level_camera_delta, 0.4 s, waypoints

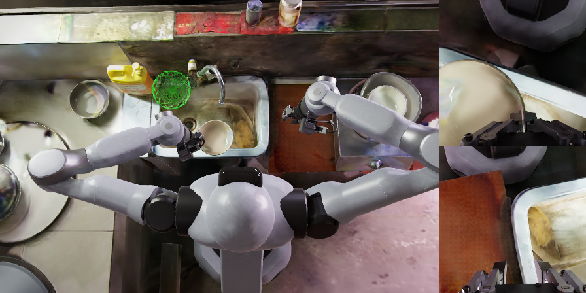R 165 1258 361, -24 97 6, -95 -24 20, 35. L -166 1346 300, 20 98 7, -92 21 -32, 3. Camera 1487, -6 98 21, 100 6 0

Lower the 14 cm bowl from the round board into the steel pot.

R495503496500498501501 L615488541500539501497
